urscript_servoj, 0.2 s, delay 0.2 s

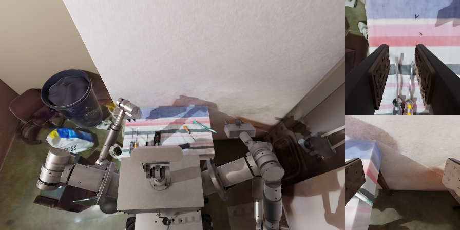R joints 61 -105 -68 -134 32 56 -11, 370 -432 149, 79 1 -62, 2 -100 0, 78. L joints 53 123 -81 -100 8 120 -33, 435 211 110, 20 -1 -98, -1 -100 1, 23. Camera -191 -49 1241, 50 -1 -87, -3 -100 -1
servoj([1.0576, -1.8362, -1.1925, -2.3473, 0.5504, 0.9700, -0.1896]) # right
rq_move(0) # right
servoj([0.9196, 2.1456, -1.4165, -1.7393, 0.1410, 2.0857, -0.5754]) # left
rq_move(178) # left

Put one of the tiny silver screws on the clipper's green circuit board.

servoj([0.5831, 2.1796, -1.4958, -1.2787, -0.0418, 2.0531, -0.7779]) # left
rq_move(195) # left
